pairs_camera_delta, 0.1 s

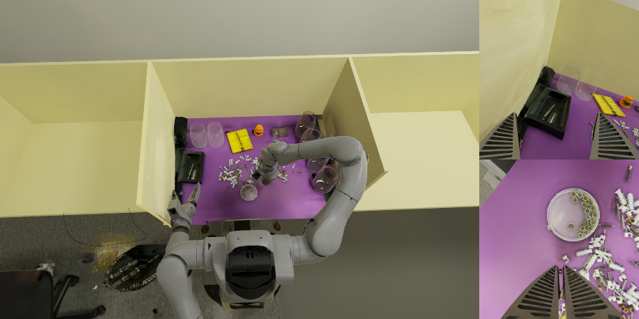R 134 123 1410, -1 47 88, -65 -67 35, 7. L -254 138 1272, -5 -64 77, 94 -29 -18, 119. Camera 1352, 0 -46 -89

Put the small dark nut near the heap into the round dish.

R: position x=-24 y=+7 z=-17 rotation rx=+0.5 ry=+4.0 rz=+7.0 grip=-5 | L: grip=-1
